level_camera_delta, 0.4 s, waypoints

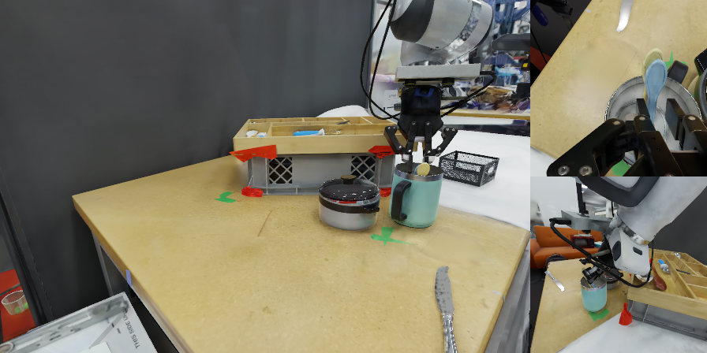R 297 190 548, -19 82 -54, -94 0 33, 24. Camera 304, -1 34 94, 100 4 0

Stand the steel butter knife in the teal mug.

R507437517511501496499
